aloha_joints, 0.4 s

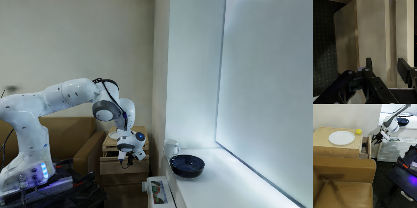R joints -57 73 40 -114 -3 169 7, 571 2 114, 24 59 -77, 62 52 59, 46. Camera -205 -846 709, 79 60 -13, 60 -80 1
[-0.988, 1.271, 0.695, -1.982, -0.050, 2.958, 0.124, 0.51]

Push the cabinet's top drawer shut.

[-0.823, 1.347, 0.708, -1.818, -0.013, 2.981, 0.198, 0.52]
